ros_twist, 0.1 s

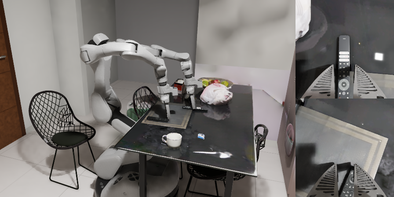R 496 39 38, 16 7 -98, 44 -90 0, 49. L 636 307 33, 22 2 -98, 14 -99 1, 59. Camera 962 -1668 813, -32 88 -34, 94 34 0

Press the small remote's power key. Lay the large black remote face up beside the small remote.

right_twist: {linear: {x: -0.001, y: 0.001, z: 0.004}, angular: {x: 0.00, y: 0.00, z: 0.00}}
right_gripper: {position: 0.050}
left_twist: {linear: {x: -0.008, y: 0.000, z: -0.002}, angular: {x: 0.02, y: 0.03, z: -0.01}}
left_gripper: {position: 0.060}
